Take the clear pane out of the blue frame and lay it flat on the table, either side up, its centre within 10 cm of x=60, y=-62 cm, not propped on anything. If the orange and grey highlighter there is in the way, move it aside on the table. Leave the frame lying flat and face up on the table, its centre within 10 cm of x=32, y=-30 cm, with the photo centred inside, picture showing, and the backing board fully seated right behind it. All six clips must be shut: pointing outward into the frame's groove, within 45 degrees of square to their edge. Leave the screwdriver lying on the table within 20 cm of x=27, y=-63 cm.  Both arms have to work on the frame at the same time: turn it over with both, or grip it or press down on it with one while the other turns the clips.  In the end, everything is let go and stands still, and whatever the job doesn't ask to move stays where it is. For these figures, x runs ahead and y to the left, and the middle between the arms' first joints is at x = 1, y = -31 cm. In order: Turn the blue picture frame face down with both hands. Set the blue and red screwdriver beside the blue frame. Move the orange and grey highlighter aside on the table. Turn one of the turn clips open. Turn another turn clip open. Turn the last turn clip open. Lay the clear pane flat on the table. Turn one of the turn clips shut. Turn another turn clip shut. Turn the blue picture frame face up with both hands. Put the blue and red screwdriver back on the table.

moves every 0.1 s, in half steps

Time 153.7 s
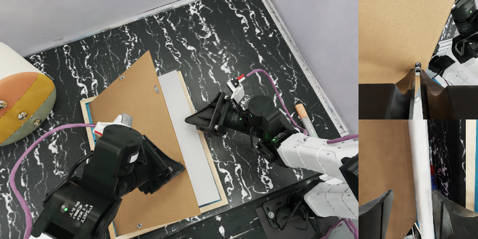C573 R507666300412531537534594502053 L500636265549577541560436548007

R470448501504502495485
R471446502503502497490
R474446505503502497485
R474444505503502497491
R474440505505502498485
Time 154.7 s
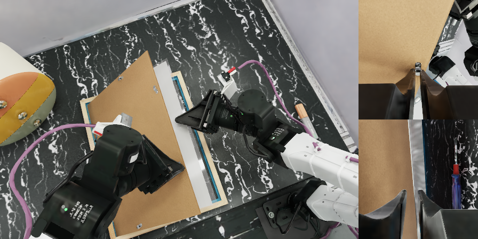C573 R499653297413533537538592505016 L500636265549577541560436548007

R479444505508498507500
R482444504510498508500
R483446504510500508500
R483448504510500508500
R487458506508500507493
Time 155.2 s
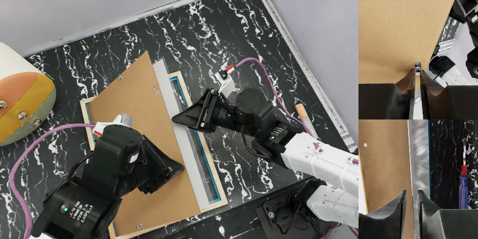C573 R497650297412531536536593507015 L500636265549577541560436548007

R491466507505500504493
R495470509505500504493
R493470508505500504500
R493468508505500504500
R494468511507502505500
R495468509507500505500
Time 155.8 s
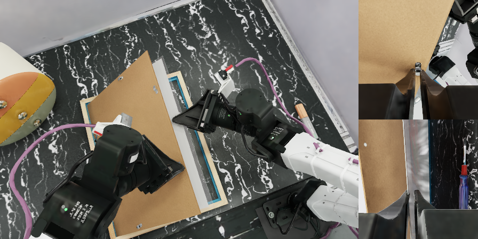C573 R497650297412532536537593507006 L500636265549577541560436548007

R493468508507500505500
R493468508507500505500
R495470509506500507500
R495474507504500506500
R496478505504500506500
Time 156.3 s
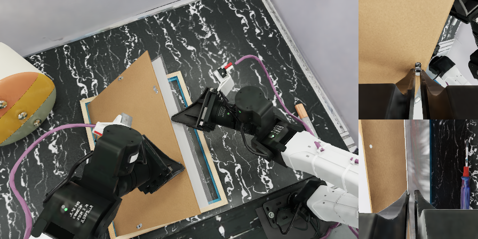C573 R497648297412532536537592509006 L500636265549577541560436548007

R497480503504502506500
R497484503502502505500
R499488504
R499490504
R499492504
R497492501
R497492501
R497492501
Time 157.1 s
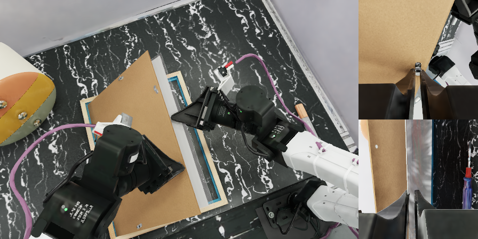C573 R497647297412531536536593509007 L500636265549577541560436548007

R499492502
R499494502
R499496502
hold
hold
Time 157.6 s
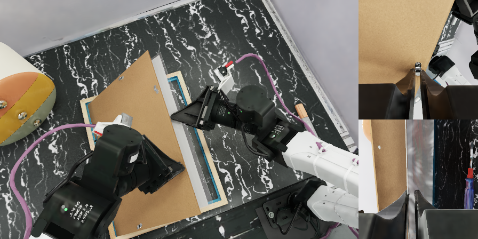C573 R496646297412530537535593509007 L500636265549577541560436548007

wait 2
R506510500498498495500
R512520496496498488500
R518518496497496484500
R526516495496496482500
R530508499497496480500
R535506504499496480500
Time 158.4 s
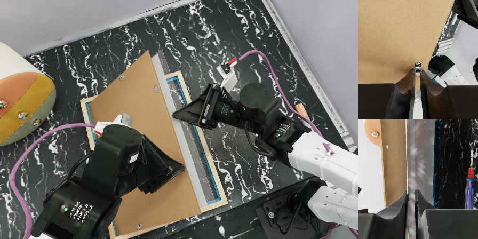C573 R498644298412530537537592510007 L500636265549577542559436548007

R534504506501498481500
R531504507500498483500
R528506506499498485500
R523508507500498487500
R519520501498498489500
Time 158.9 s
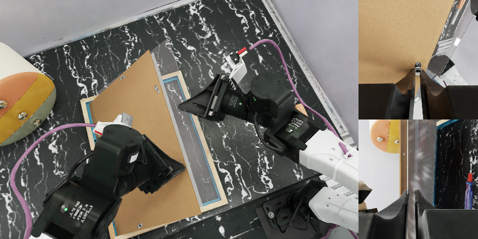C573 R501637301414530541538591514008 L500636265550576541559435548007

R513530494494496487500
R510534491494494487500
R510536491492494486500
R510536491492494486500
R510536491492494486500
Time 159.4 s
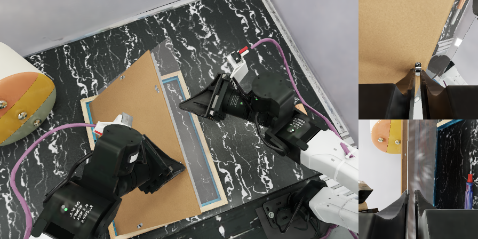C573 R501636301414530541538591514008 L500636265550576541559435548007

R510534491494494487500
R508532490493494489500
R506530489493494489500
R503522493495496492500
R501516496496498494500
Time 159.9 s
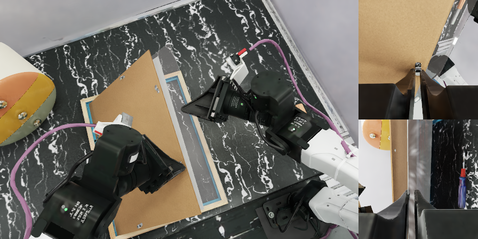C573 R503639300414535539542590513007 L500636265550576541559435548007

R498510499
R497506501
R497504501
hold
hold
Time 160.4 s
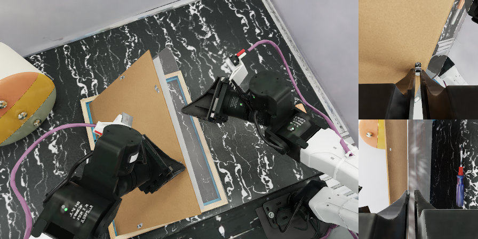C573 R503641300415536538544589512006 L500636265550576541559435548007

hold
R509518499501500485500
R521538495500500470500
R525532496504500465500
R526524499507500464500
R524506505509500471500
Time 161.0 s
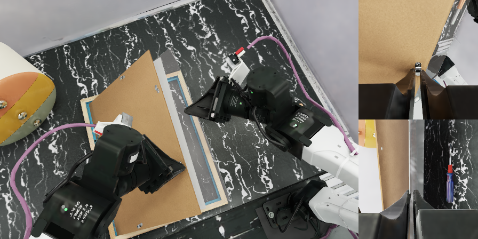C573 R505642300419545538553584514004 L500636265550576541559435548007

R521494508510502478500
R518494509510502485500
R517498506506502489500
R516508497502500490496
R516514491500498489500
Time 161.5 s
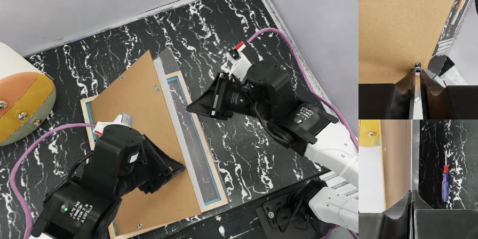C573 R506640301421548538557580518002 L500636265549576541559435548007

R526510488498496489500
R533504487495494490500
R547490490495494490500
R557484489493494489500
R566470490495494490500
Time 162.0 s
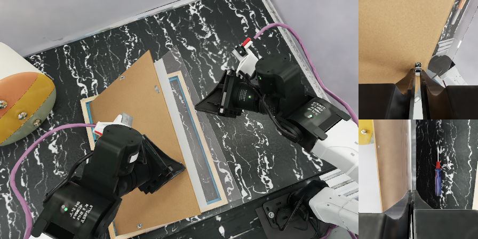C573 R512639302423553537561577517001 L500636265549577541559436548007

R569460494497494490500
R571454492498494489500
R572456491499492485500
R574458489499492480500
R575462488500490477500
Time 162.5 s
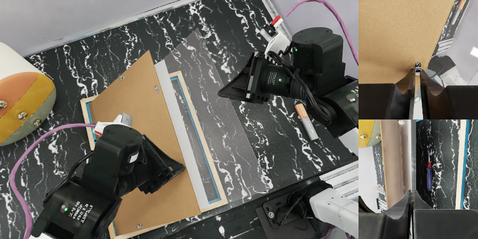C573 R523629306427556540566573519001 L500636265549577541559436548007

R577468488500492470500
R580478492500492466500
R582486497498494461500
R587488503499498457500
R581484507502500456500
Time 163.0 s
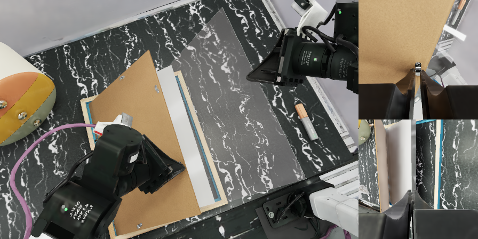C573 R538617311438564545578558525001 L500636265549577541559436548007

R574482506504502455500
R558480505504502461500
R545480504504502465500
R530486500503500474500
R519490501501500481500
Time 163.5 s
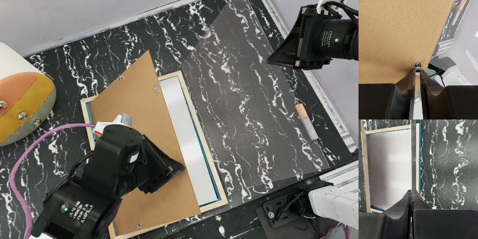C573 R545608316450569552586541529001 L500636265549577542559436548007

R513502494497500486500
R510512491495500490500
R509518488493500491500
R507518488492500493500
R507516488494500493500
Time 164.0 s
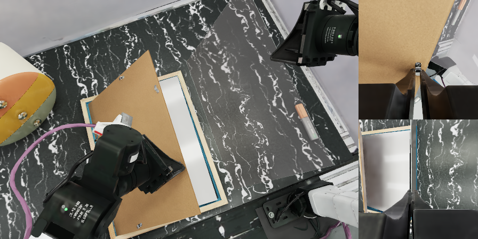C573 R546607316452570552588538529001 L500636265549577542559436548007

R504516489494500493500
R504514491496498494500
R503512493495498496500
R502508494
R501506496
